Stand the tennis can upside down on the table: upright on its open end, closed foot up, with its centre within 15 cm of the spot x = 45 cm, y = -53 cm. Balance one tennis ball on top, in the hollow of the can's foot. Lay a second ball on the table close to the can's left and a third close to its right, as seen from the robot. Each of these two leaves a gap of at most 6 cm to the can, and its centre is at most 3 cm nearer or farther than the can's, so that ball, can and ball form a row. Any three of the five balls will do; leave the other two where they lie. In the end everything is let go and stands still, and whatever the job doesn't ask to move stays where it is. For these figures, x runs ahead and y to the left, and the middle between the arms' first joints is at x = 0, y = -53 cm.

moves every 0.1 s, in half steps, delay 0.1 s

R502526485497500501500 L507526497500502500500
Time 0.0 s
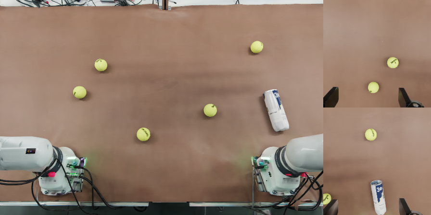C571 R640632401503600494600497500085e634591290 L376633413502600506599497512085e371590292

R502552471496498500500 L514552492502504501500
R504576455493498500500 L522576490502506501500
R505564458 L521568485503506499500
R506564449497498501500 L524568477504508500500
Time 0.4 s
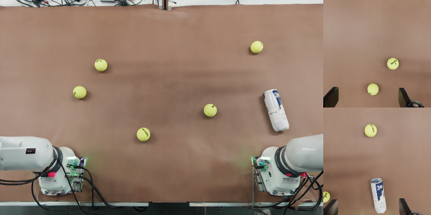C571 R640639399503599490600497500085e634590289 L377640414502600506599497511085e371590292

R507564443497498501500 L523566472506508501500
R508572439496496500500 L525572468506510501500
R510558447 L522556469506510501500
R511562448497496501500 L520560468506510501500
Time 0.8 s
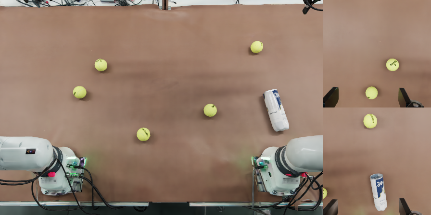C571 R640650393503599485600497500085e634589284 L380651413502600507600498508085e371590289

R512566446496496500500 L521564471506512501500
R514574443494494501500 L523572472507512500500
R514560452496494500500 L519558474506512501500
R514562452496494500500 L520560472507512500500
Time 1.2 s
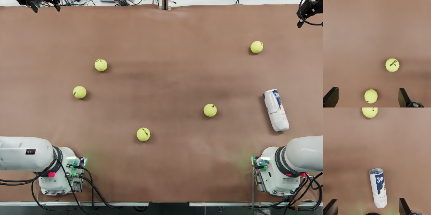C571 R640660386502598481600498501085e634589281 L383661411502600508600498505085e372589286

R513562449496494500500 L521562473507512500500
R513570445493494500500 L524570473507514500500
R515556453496496500500 L521554473507512500500
R515558453496496500500 L521558473507512500500
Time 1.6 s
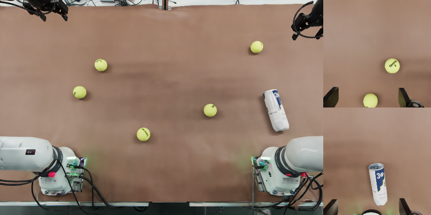C571 R640671380502597475600498503085e634588279 L386672410502600510600498500085e372589285

R516562451496494500500 L523560474507512500500
R517570447494494499500 L524568473507514500500
R516556456496494500500 L521552473507512500500
R517558454494494499500 L523556474507512500500
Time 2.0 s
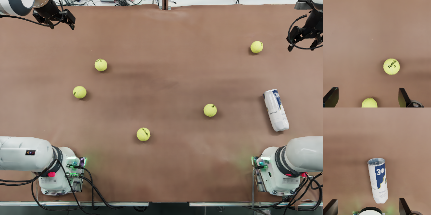C571 R641681374502595470600499503085e634588278 L389683408502599512600499496085e372589284

R518560452494492499500 L524558477507512500500
R518570448492492497500 L525568478507514500500
R518556457495494497500 L520554479506512499500
R518560457495494497500 L522560481506512499500
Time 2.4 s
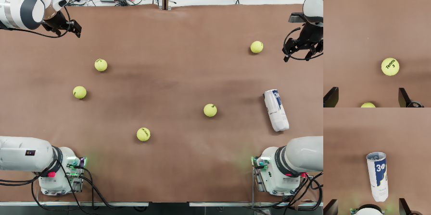C571 R641691367502594465600500505085e634588278 L392692406502599514600499491085e373589284

R519564458495494497500 L523564486506512499500
R520574453492492497500 L529576488506512499500
R519560462494494499500 L525564490506510499500
R519566462494494499500 L527568491504512500500
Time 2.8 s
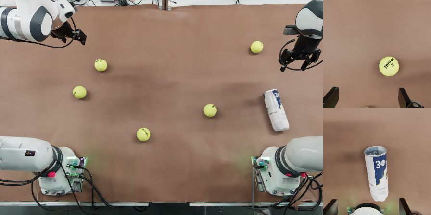C571 R641701361503592461600500506085e634588278 L394702404503599516599499487085e373589286

R521570463494494499500 L525570490504512500500
R521578459492492497500 L528576489504514500500
R520564465494494499500 L522562490504512500500
R518568464494494499500 L522566490504512500500
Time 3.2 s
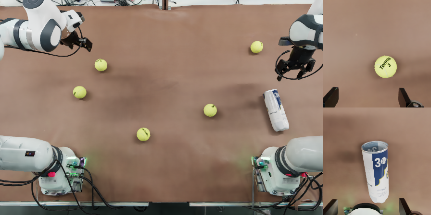C571 R642711355503590457600500507085e634589280 L398713402504598517599499483085e374590290

R519570462494494499500 L521568492504510500500
R520574461494492499500 L522574490504512500500
R520564465494494499500 L520562491504510500500
R519558469496494500500 L519558493503510502500
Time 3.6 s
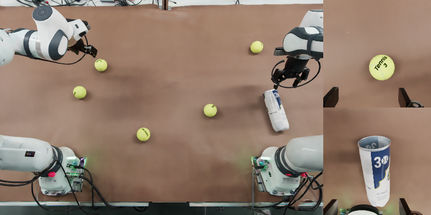C571 R643721349504588453600500508085e635589284 L401723401505598518598499480085e375591295

R519550474496494500500 L516548493503508502500
R518544478 L515542495503508502500
R519538481 L513536494503506502500
R517532485 L512530496503504502500
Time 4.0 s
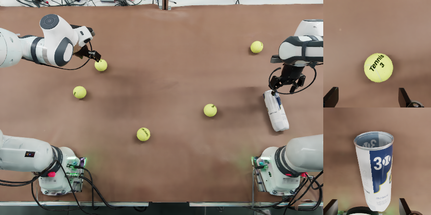C571 R643729345504587451600500509085e635590288 L402731400506598519597499477085e376593301

R517526487 L510524495
R516522489 L509518496
R518520490 L509516496
R518520490500496500500 L508516495503502502500
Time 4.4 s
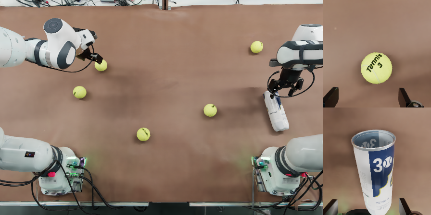C571 R643733343504587450600500510085e635590289 L404735400506598519597499475085e376594304

R518520490 L508516495
R517516492 L508514495
R517512496 L505508496
R515508498 L505504496
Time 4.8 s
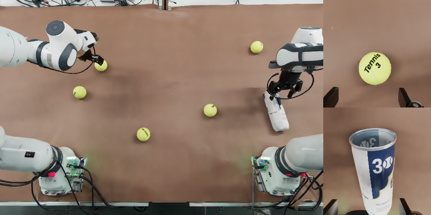C571 R643735341504586450600501509085e635591291 L404737399506598519597499474085e377595305

R514504500
R514504500
R514504500
R513502499
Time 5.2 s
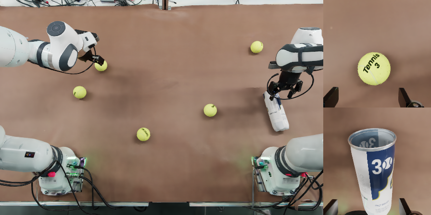C571 R644735341505586450599501510085e635591291 L405737399505598519597500474085e377595306

R508502498
R506500499 L497498498
L496498500
L497496501
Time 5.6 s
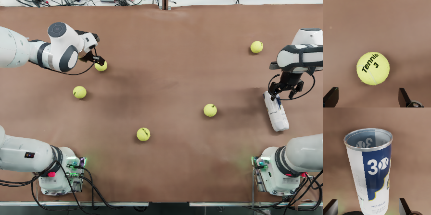C571 R645736341505587450599500511085e635591291 L405738399505598520597500474085e377595306

hold
hold
hold
hold
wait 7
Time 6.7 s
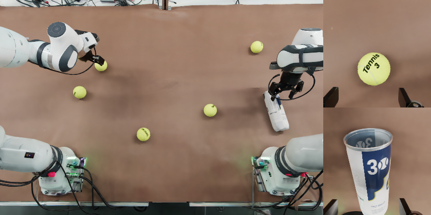C571 R645736341505587450599500511085e635591291 L405737399505598520597500474085e377595305

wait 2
R500524496 L506528506
R503550488 L512554515
R503570483 L516574524
R504578479 L518586532
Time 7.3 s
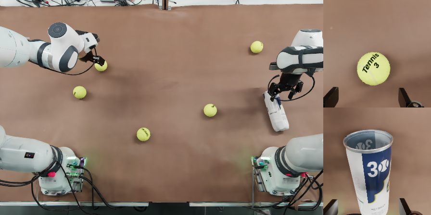C571 R645738341505587452599500512085e635591292 L405738399504598520597501474085e377596307

R505568484 L514580537
R505560489 L512572541
R504550493 L511562540
R503544495 L508552536
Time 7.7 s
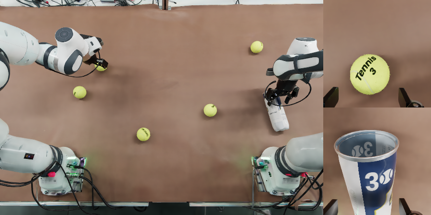C571 R646746338505587452599501512085e636593297 L407747401505598520597501474085e379600314

R503538495 L509544531
R503534495 L506540528
R506532494 L505538527
R506532494 L505538527
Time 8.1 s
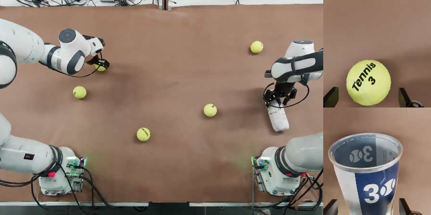C571 R646750338505587452599501512085e636594301 L407751403505598520597501474085e380603318

R504532493 L505538527
R504530493 L506536525
R503524495 L505532522
R503520495 L504528519
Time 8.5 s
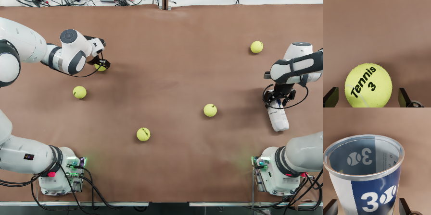C571 R646753337505587452599501513085e636595303 L408754404505598520597501474085e381605321

R504516498 L503524518
R504514498 L502520515
R504514498 L501518513
R504514498 L501514510
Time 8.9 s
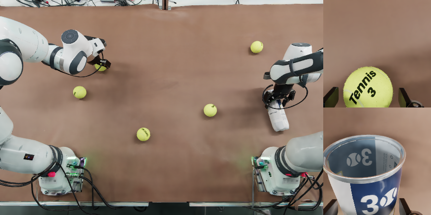C571 R646753337505587451599501513085e636595304 L408755406505598520597500474085e381606322

R504512498498502496460 L501508506501500498460
R503510499498502496460 L501500503501500498460
R501504503498502496460 L500496500500500500460
R500502504499502497460 L499494497498500499460
